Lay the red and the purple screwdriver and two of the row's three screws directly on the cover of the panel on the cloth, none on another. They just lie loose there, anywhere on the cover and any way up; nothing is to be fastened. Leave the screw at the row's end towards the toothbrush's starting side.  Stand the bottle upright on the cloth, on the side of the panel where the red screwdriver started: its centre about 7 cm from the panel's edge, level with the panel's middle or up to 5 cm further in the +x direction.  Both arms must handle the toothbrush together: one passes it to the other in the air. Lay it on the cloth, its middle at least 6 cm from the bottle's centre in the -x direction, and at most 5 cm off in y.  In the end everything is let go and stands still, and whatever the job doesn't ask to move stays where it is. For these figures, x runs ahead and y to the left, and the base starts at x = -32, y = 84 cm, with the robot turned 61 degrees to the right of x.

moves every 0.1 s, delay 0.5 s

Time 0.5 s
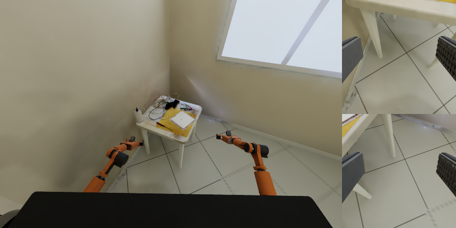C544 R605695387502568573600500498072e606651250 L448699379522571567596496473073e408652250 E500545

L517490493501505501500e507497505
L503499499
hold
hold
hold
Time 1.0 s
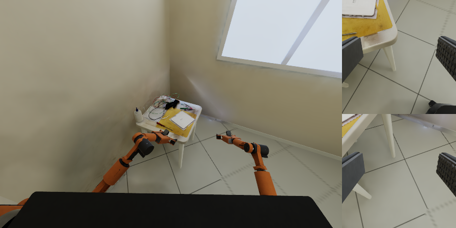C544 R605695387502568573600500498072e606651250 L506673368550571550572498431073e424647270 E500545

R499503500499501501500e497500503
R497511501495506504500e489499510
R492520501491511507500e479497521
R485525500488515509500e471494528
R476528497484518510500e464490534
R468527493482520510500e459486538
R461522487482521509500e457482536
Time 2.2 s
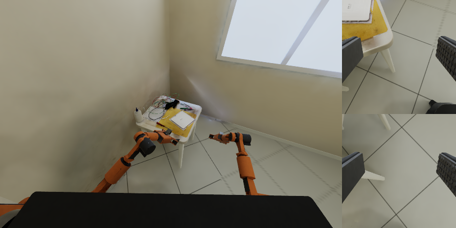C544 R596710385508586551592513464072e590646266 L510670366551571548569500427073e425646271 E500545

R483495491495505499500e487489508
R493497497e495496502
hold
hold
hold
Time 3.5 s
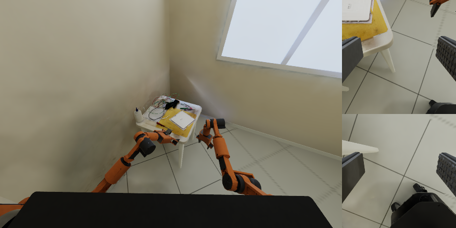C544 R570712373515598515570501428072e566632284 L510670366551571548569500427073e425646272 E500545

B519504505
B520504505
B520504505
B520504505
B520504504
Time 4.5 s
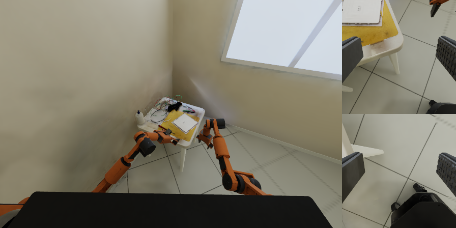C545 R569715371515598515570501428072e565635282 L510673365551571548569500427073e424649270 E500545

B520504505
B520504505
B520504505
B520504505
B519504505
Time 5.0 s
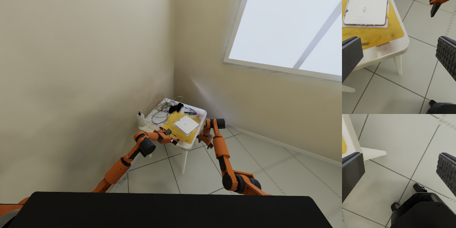C545 R564713375514598515570501429072e561633286 L505671367551571549570500428073e421647272 E500545

B519504505
B519504505
B519504504
B520504504
B520504504
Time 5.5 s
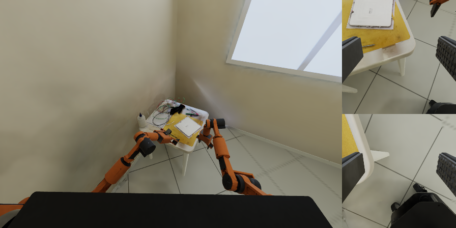C544 R570710377515598515570501428072e567631288 L511669370551571549569500428073e426645275 E500545

B520504505
B520504505
B519504505
B519504505
B519504505
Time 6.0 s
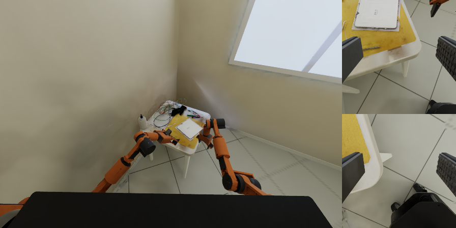C544 R565711375514598515570501429072e562631286 L506669368551571549569500428073e422645272 E500545

B520504505
B520504505
B520504505
B520504504
B519504504
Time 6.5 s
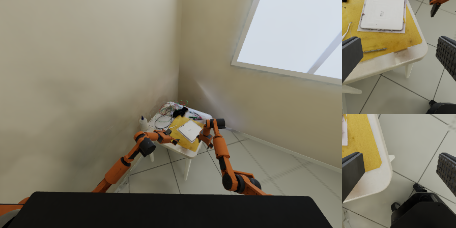C545 R566715374514598515571501429072e564636285 L507674367551571549570500429073e423650271 E500545

B519504505
B519504505
B519504505
B520504505
B520505505
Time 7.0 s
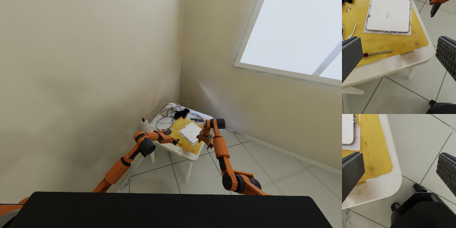C544 R566712375514598515570501429072e563633286 L507671368551571549569500428073e423647272 E500545

B520505505
B520504504
B520504505
B519504505
B519504505
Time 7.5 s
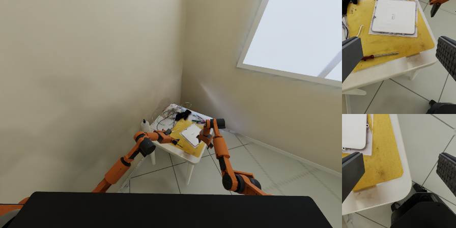C544 R567712375515598515570501428072e564632286 L508670369551571549569500428073e423647274 E500545

B519504505
B520504504
B520504505
B520504505
B520504505
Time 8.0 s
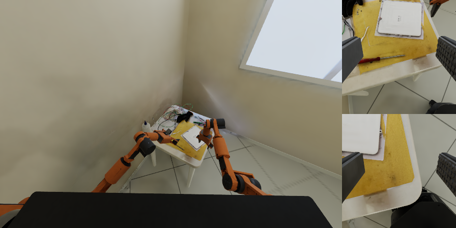C544 R569709374515598515570501428072e565630285 L509668367551571549569500428073e425644272 E500545

B519504505
B519504505
B519504504
B520504504
B520504505
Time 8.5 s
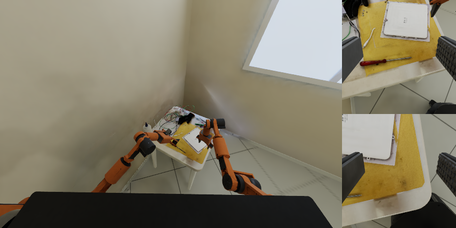C545 R566709372514598515571501429072e564629283 L507667365551571549570500428073e423643269 E500545

B520504505
B520504505
B519504505
B519504504
B519504505
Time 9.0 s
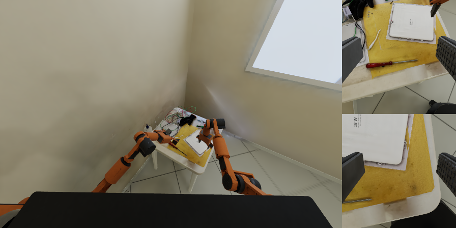C545 R567714373514598515570501429072e564635284 L508673366551571549569500428073e424649270 E500545

B520504505
B520504505
B520504505
B520504504
B520504504
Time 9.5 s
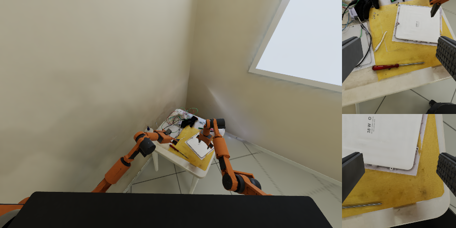C544 R568709377514598515570501429072e566629288 L509667370551571549570500428073e425643274 E500545

B520504505
B520504505
B519504505
B519504505
B519504505
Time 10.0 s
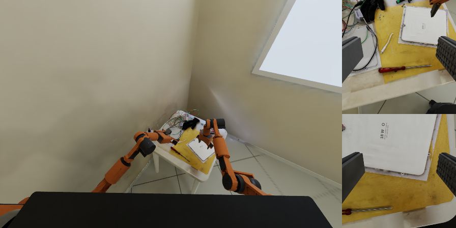C545 R564714373515598515570501428072e560634284 L505672366551571548569500427073e420648272 E500545

B519504505
B520504505
B520504504
B520504505
B520504505
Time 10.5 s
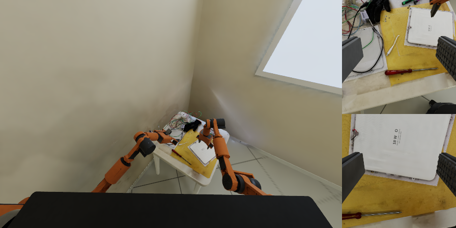C544 R565711375514598515570501429072e562632286 L506670368551571549569500428073e422646273 E500545

B520504505
B520504505
B519504505
B519504504
B519504504
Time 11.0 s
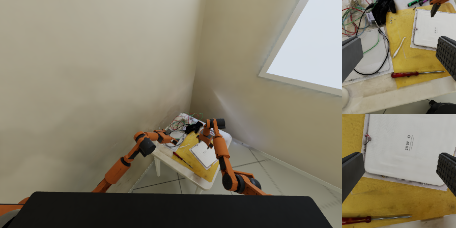C544 R566710376514598515571501429072e564630287 L507668369551571549570500428073e423644273 E500545

B520504505
B520504505
B520504505
B520504505
B520504505
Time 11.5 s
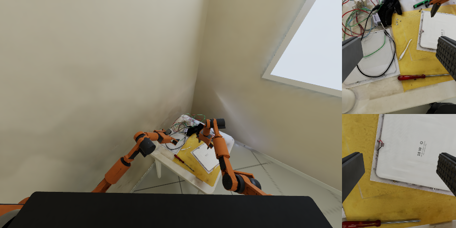C544 R565711375514598515570501429072e562631286 L505669368551571549569500428073e421645272 E500545

B520504505
B520504504
B519504504
B519504505
B519504505
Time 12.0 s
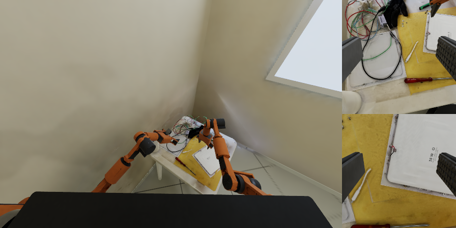C544 R567710377515598515569501428072e563630288 L507668371551571548568500427073e422644277 E500545

B519503505
B520503505
B520504505
B520504505
B520504505
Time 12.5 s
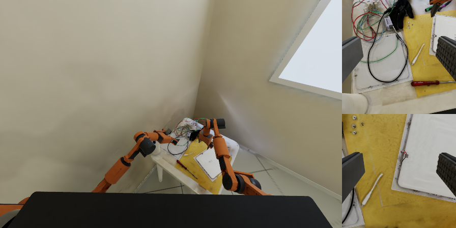C545 R566712375514598515570501429072e563632285 L507671367551571549570500428073e423647272 E500545

B520504505
B520504504
B520504504
B520504504
B519504505
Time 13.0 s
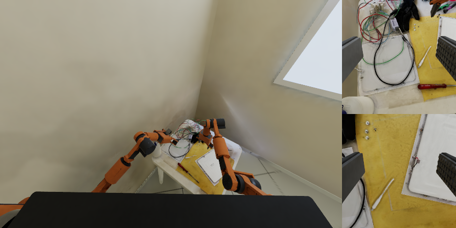C545 R567710373514598515570501429072e564631284 L507669365551571549570500428073e423645270 E500545

B519504505
B519504505
B520504505
B520504505
B520504505
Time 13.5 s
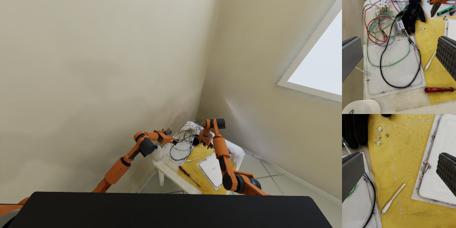C544 R567710375515598515570501428072e564630286 L508669368551571548569500428073e423645273 E500545

B520503505
B520503505
B520503505
B515503503
B510502502
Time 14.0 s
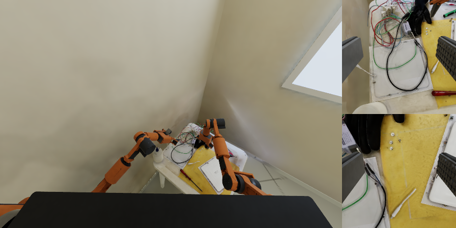C545 R565712373515598515568501427072e560632284 L506670367552571548568500426073e419646274 E500545

B505502501
hold
hold
hold
hold
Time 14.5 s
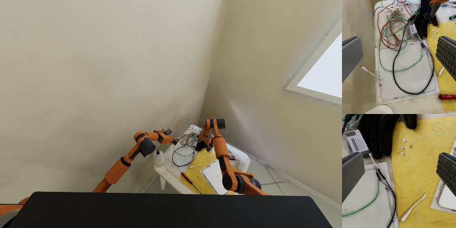C544 R564715375515598515570501428072e560635286 L504673369551571548569500427073e419649274 E500545

R501506500499500501472
R502512500497500503472
R503513501496500504480
R503512501497500503500
R503513501497500503500
R502512500497500503500e515497510
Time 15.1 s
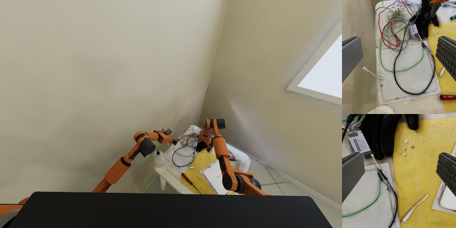C544 R564715375514598514570500428068e561635286 L504673368551571548569500427073e419649274 E500545

R502511501498500503481e514498509
R503513501498500502481
R503513501498500502487
R502511501498500502500
R502510501498500502500
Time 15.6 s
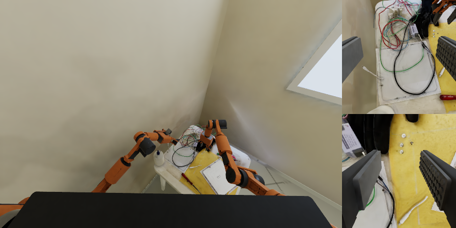C544 R565723374508599508569500428041e565633291 L504673368551571548569500427073e419649274 E500545

R502510501498500502500
R502508500
R501506501499500501494
R500507501499500501494
R501506501500500501495
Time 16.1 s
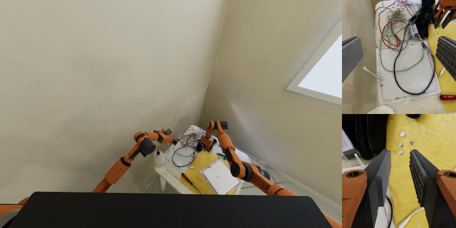C544 R566730374504600503570500428020e571630296 L504673368551571548569500427073e419649274 E500545

R500506500
R500506500
R500505500
R501504501
R501504500
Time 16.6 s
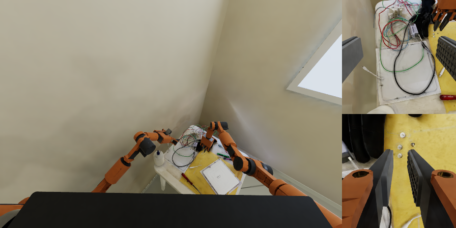C544 R567734374502600501570499428015e574627300 L504673368551571548569500427073e419649274 E500545

R500504500499500500500
R500504501e506491510
R501503502
R501504501
R500504500
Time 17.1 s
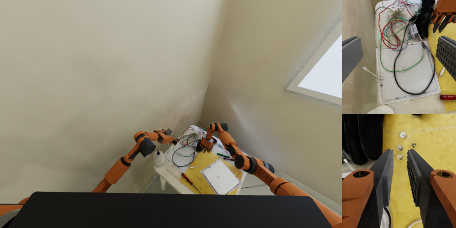C544 R567737374501600501570500428015e576626302 L504673368551571548569500427073e419649274 E500545

R500504501500500501500
R501504500e508485514
R502502501
R498501502
hold
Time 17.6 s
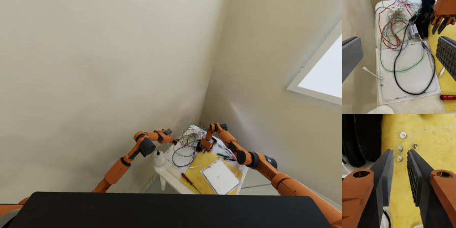C544 R567739374501600500570499428015e578622305 L504673368551571548569500427073e419649274 E500545

hold
Re496503499
Re496504498
hold
hold
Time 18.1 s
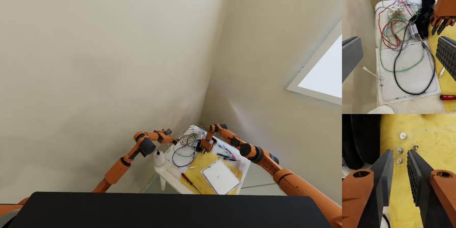C544 R567741374500600500570500428015e581618309 L504673368551571548569500427073e419649274 E500545

hold
hold
hold
R500501500
R499503499
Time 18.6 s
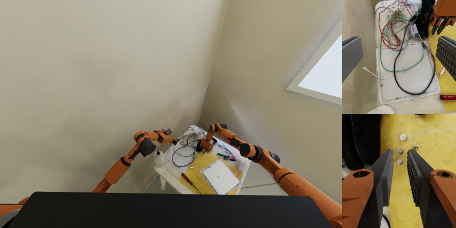C544 R567741374500600500569500428015e581617310 L504673368551571548569500427073e419649274 E500545

R499504499
R500504500
R500504501
R500504500
R500505500
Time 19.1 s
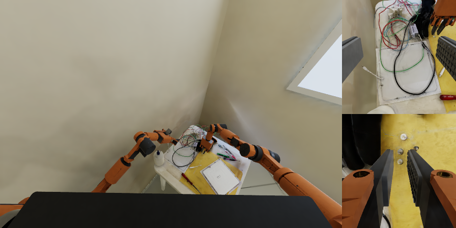C544 R567742374500600500570500428015e581617310 L504673368551571548569500427073e419649274 E500545

R501504500
R501505500
R500505500e493506500
R500505500e492505499 Le501502500
R500505500e491501501
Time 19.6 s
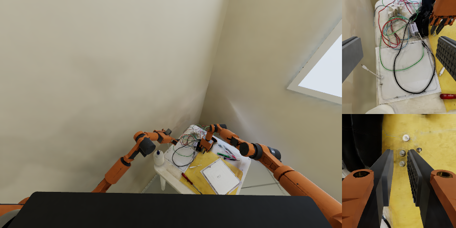C545 R570742372500600501570501428015e584616308 L507673365551571548569500428073e423649271 E500545

R501505500e490500501
R500500500
R500500500
hold
R501500499
